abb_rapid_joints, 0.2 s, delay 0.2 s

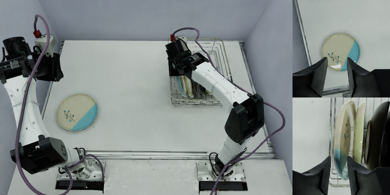R joints 32 101 92 -43 23 19, 406 -115 206, 68 -3 -73, 6 -99 9, 29. L joints 23 77 92 -65 23 25, 307 377 308, 69 -13 -72, -18 -98 0, 36. Camera -164 16 962, 49 1 -87, 1 -100 0
T_ROB_R: MoveAbsJ [32.0,101.2,92.1,-42.7,22.8,19.1], vmax, fine, tool0;
T_ROB_R: g_MoveTo 29.3;
T_ROB_L: MoveAbsJ [22.5,77.3,91.9,-65.2,22.9,24.6], vmax, fine, tool0;
T_ROB_L: g_MoveTo 36.2;

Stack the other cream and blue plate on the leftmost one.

T_ROB_R: MoveAbsJ [31.9,102.8,91.1,-40.6,21.7,17.7], vmax, fine, tool0;
T_ROB_R: g_MoveTo 29.2;
T_ROB_L: g_MoveTo 36.0;
